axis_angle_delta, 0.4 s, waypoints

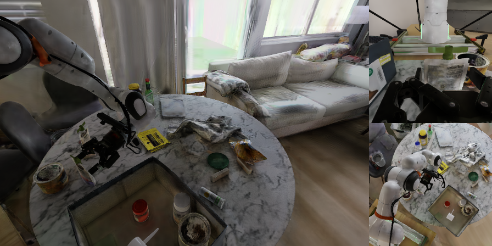R 367 -8 83, -98 -1 -18, -1 100 0, 88. Camera 232 -527 556, 67 48 -57, 59 -81 1

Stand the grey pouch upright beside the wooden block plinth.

position: 5.0 0.0 4.6; rotation: 0.12 -0.93 -0.35 2.2; gripper: 8.8
